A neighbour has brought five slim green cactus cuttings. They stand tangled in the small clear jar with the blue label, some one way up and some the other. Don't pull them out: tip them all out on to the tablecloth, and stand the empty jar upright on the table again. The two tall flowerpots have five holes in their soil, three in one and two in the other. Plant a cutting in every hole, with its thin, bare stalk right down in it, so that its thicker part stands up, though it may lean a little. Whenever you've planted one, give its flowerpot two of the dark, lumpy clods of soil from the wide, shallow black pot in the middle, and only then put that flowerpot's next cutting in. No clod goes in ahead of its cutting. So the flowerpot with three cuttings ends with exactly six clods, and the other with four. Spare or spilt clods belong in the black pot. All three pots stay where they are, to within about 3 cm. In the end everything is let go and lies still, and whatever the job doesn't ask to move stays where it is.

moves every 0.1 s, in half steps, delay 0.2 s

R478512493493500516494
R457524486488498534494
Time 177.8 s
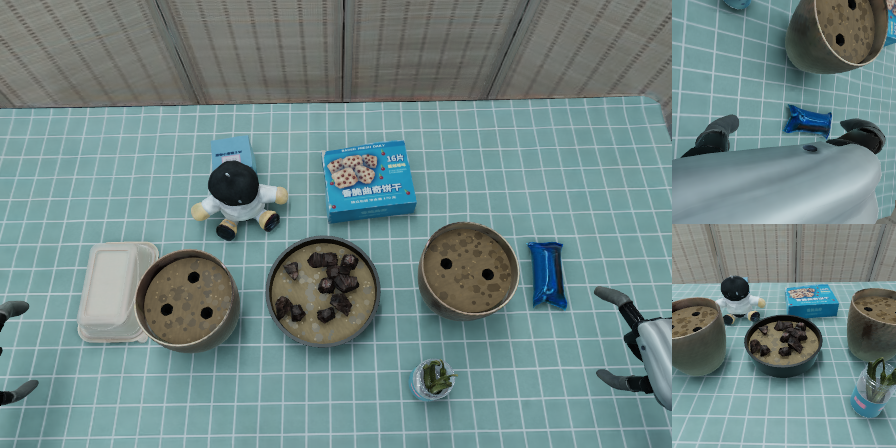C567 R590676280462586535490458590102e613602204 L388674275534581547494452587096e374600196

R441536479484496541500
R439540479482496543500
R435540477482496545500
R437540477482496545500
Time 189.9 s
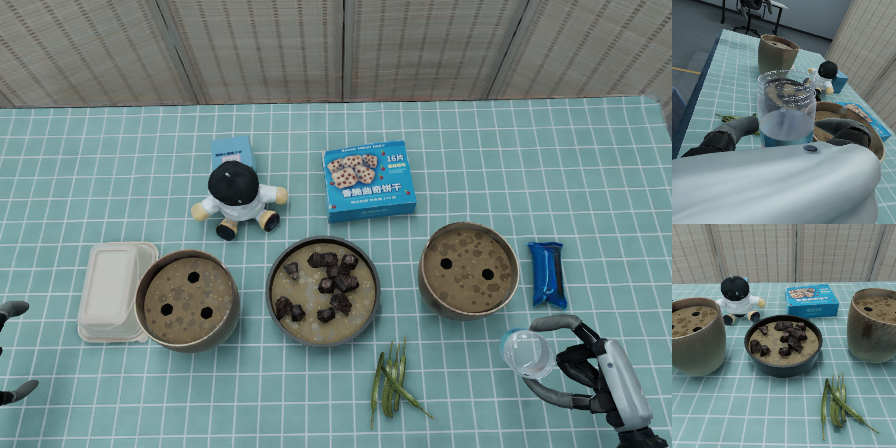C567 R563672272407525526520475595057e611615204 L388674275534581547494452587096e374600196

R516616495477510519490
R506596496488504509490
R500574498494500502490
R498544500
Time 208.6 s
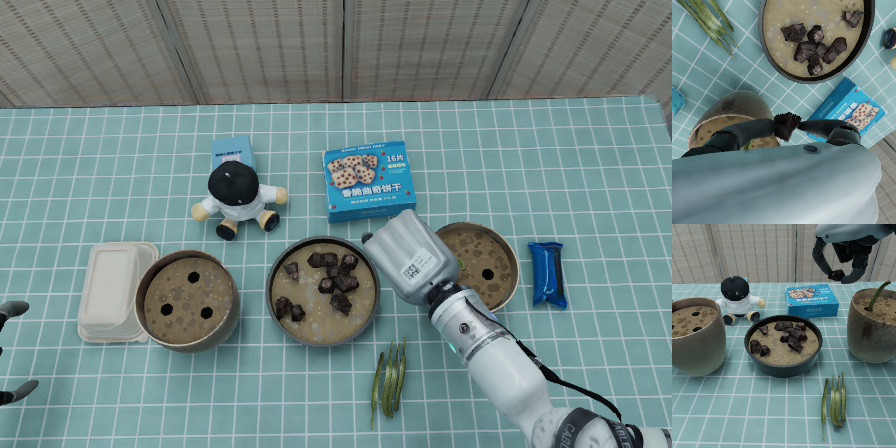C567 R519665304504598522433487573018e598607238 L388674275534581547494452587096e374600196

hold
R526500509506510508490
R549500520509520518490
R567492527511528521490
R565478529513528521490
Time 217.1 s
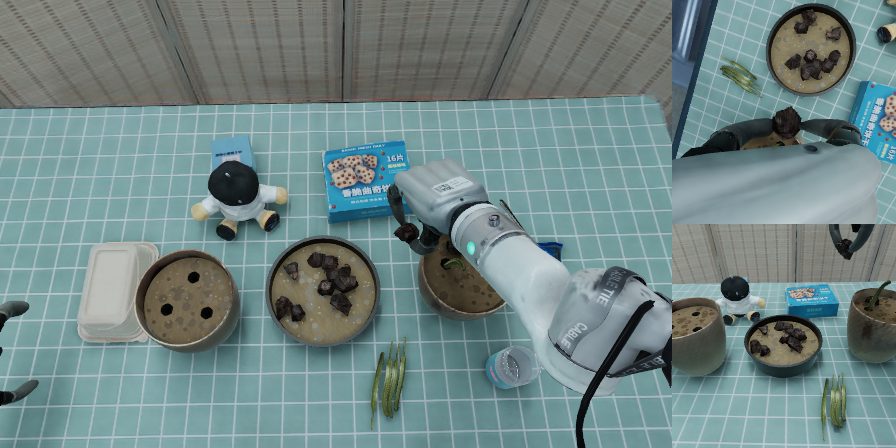C567 R521655310482596478462514592021e592586244 L388674275534581547494452587096e374600196

R514498497502514498490
R528498493502530498490
R535486490502534496490
R535472490500536496490
R535456490502538494490
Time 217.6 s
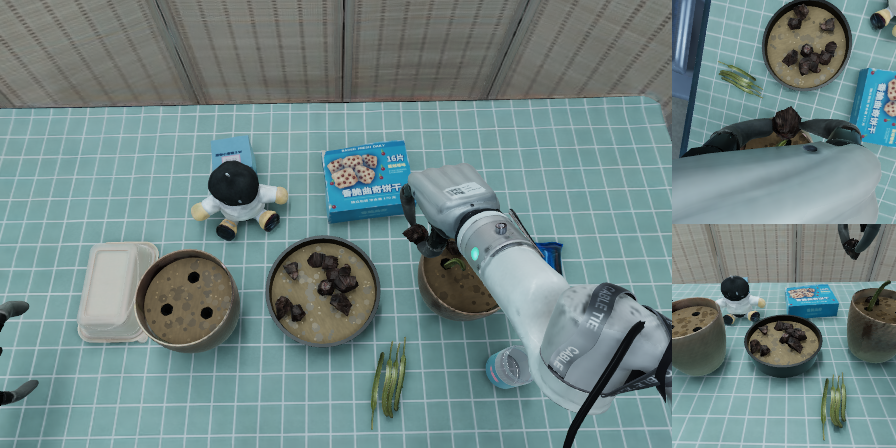C567 R525654308478596482479514597021e590585245 L388674275534581547494452587096e374600196

R537448488502538494490
R535444490502536496490
R536444490500538496490
R536458490500538496490
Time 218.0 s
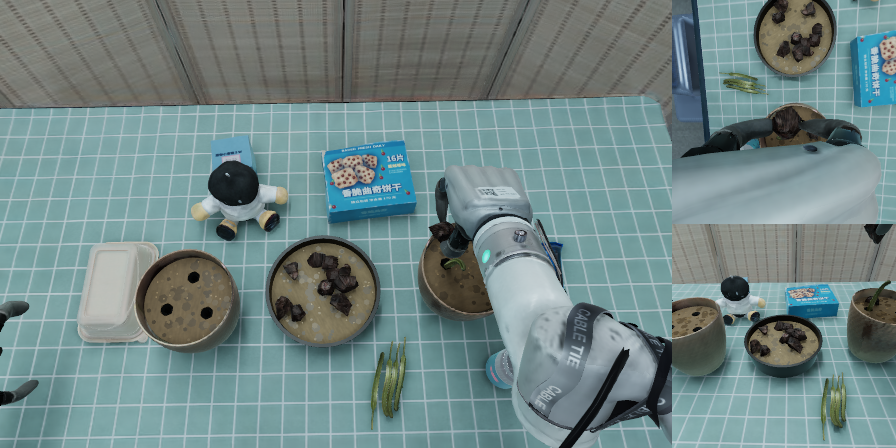C567 R533644306476596489506513599021e584579248 L388674275534581547494452587096e374600196

R535470490502538496490
R533510489500532496490
R529544489500528496490
R520568491500520496490
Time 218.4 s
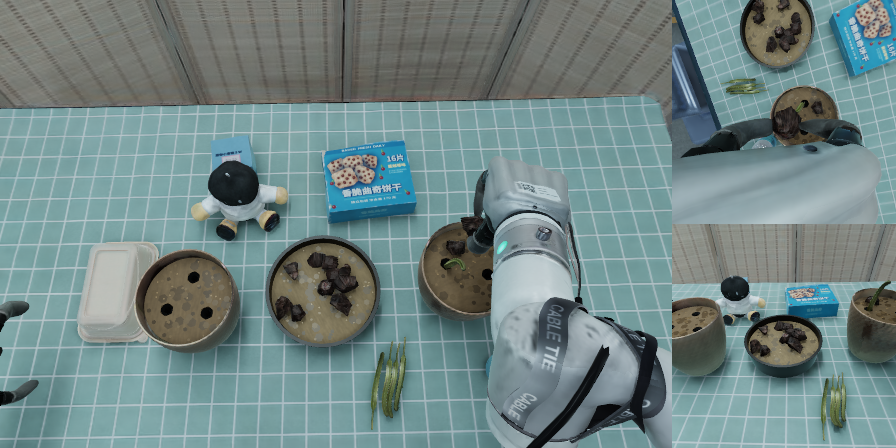C567 R539639305476597496532512594021e578576250 L388674275534581547494452587096e374600196

R510572494500510496490
R508574494498508498490
R508548496
R506548498
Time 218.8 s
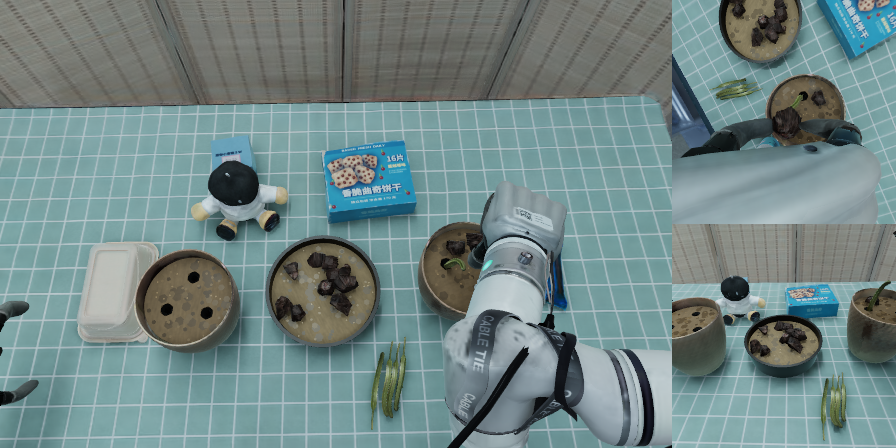C567 R542653303476597499543512590021e574583254 L388674275534581547494452587096e374600196

R504560502502502500490
R504578496498502498490
R502550496
R500548498
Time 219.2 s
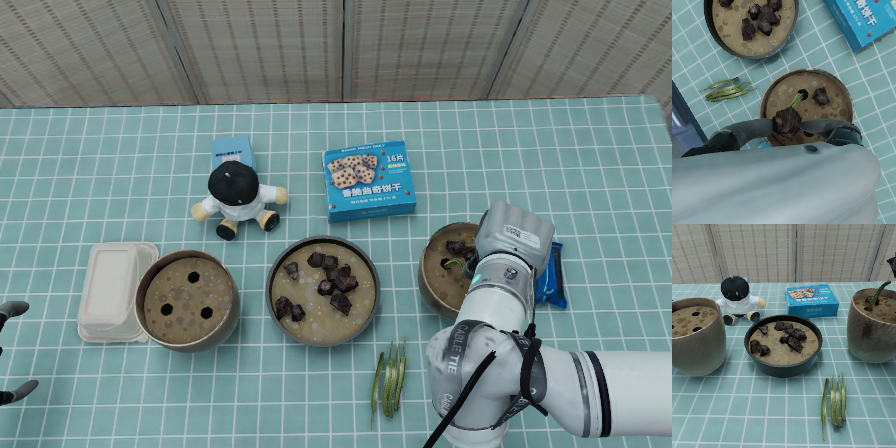C567 R543665303477597499545512589021e573591256 L388674275534581547494452587096e374600196

R502560502502502500490
R502572496
R502562496
R500552498
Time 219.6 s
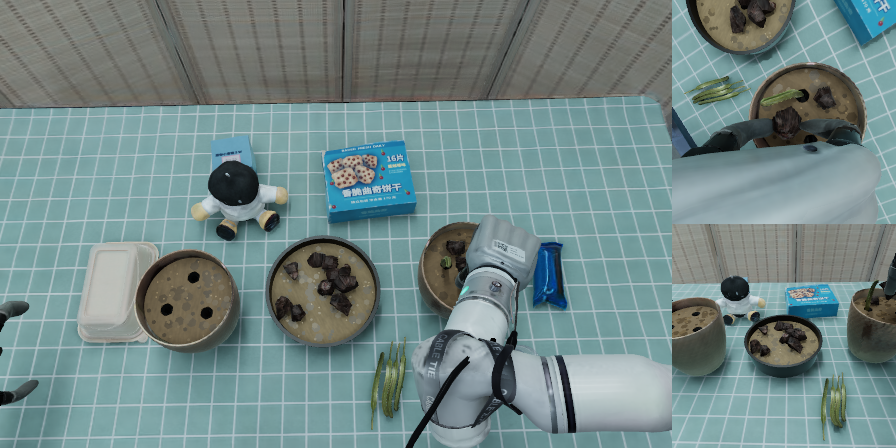C567 R543674303477597499545511588021e572598257 L388674275534581547494452587096e374600196

R500538498
R500526500
R500514500500500500518
R500506500500500500518
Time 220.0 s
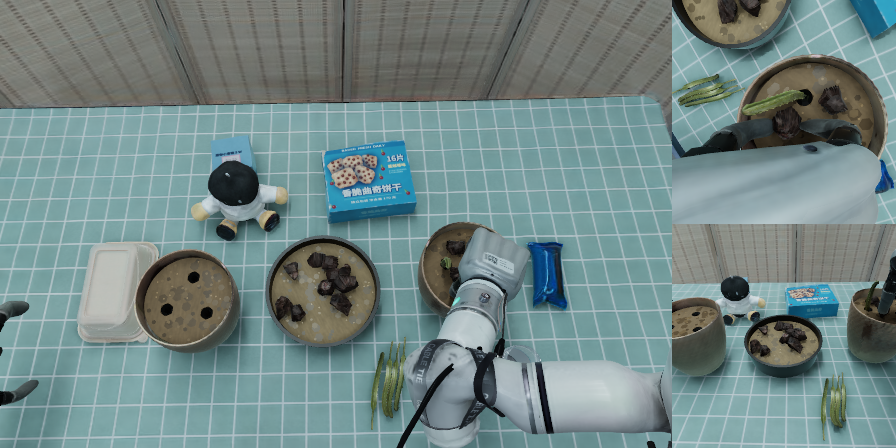C567 R543684303477597499545511588021e570604257 L388674275534581547494452587096e374600196

R500502500500500500514
R500500500500500500505
hold
hold
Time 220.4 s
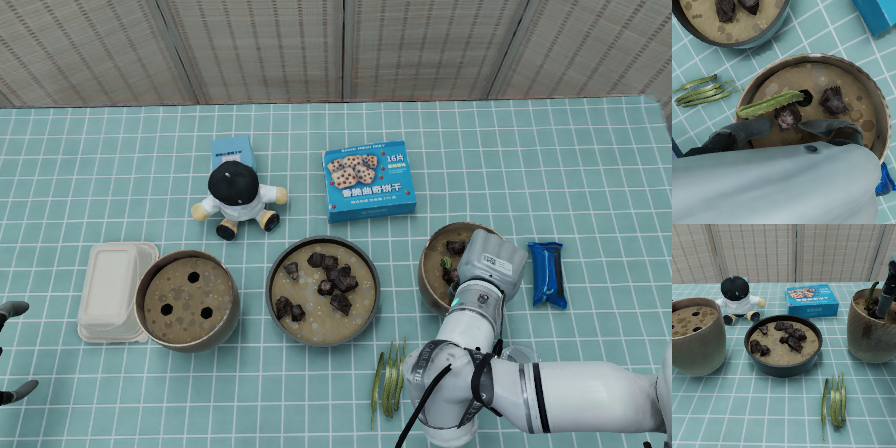C567 R543684303477597499545511588027e570605257 L388674275534581547494452587096e374600196

hold
R500484500
R500468500
R500444502
R500432502
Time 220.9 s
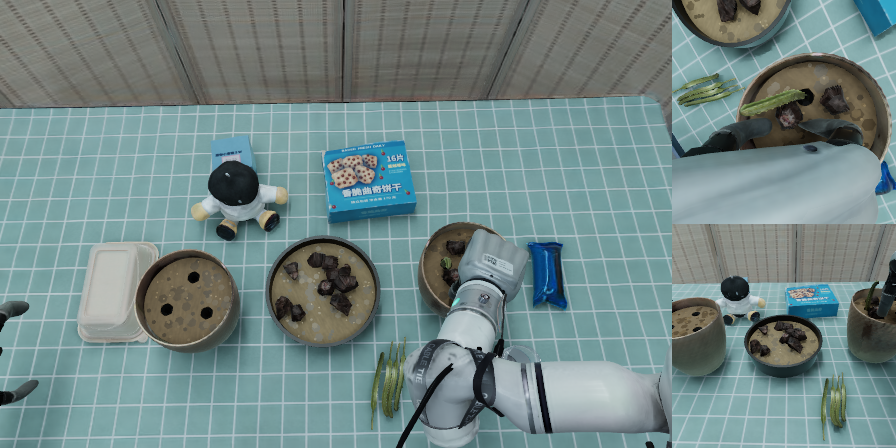C567 R544682303477597499545512588027e571603257 L388674275534581547494452587096e374600196

R500454504
R498484502
hold
hold
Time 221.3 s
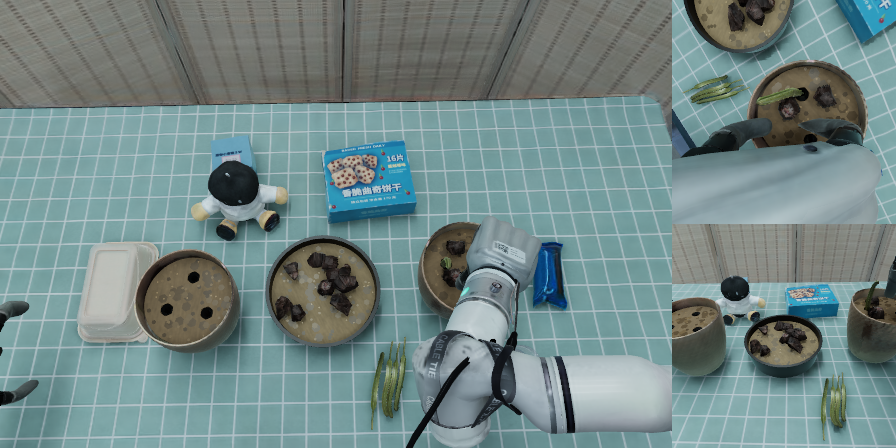C567 R544673303477597499545512588027e572597257 L388674275534581547494452587096e374600196

hold
R489460512502486498500
R479422523504474498500
R468408535508460498500
R463420530506450496500
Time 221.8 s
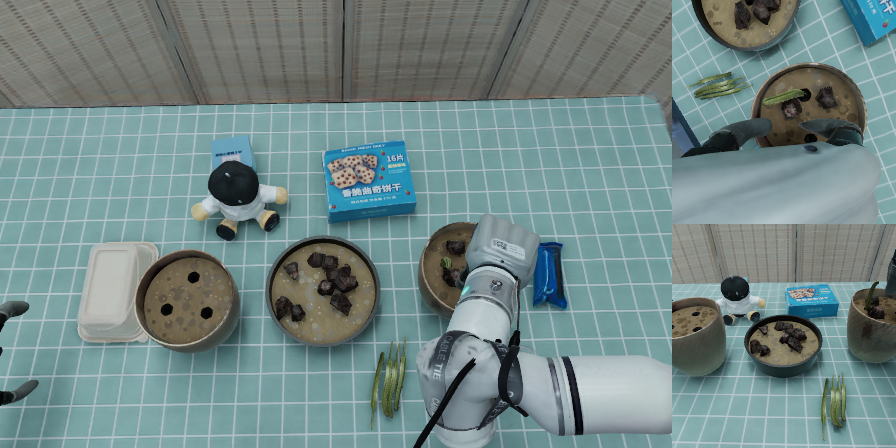C567 R542666305479598498537510592027e575593255 L388674275534581547494452587096e374600196

R461450520508446496483
R463474512508446496483
R464508496506444494492
R466524490506446494500
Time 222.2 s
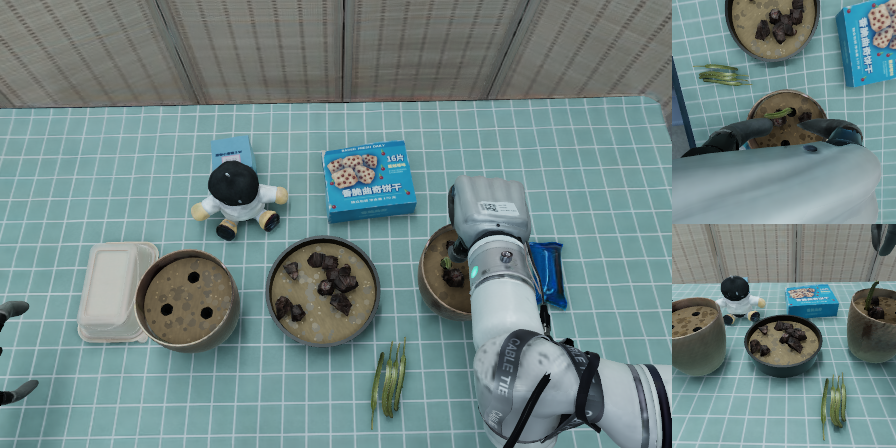C567 R534655309484599495500505600015e583584250 L388674275534581547494452587096e374600196

R467548473504446494500
R466558464506444496500
R466578448504444494500
R467588440504446494500
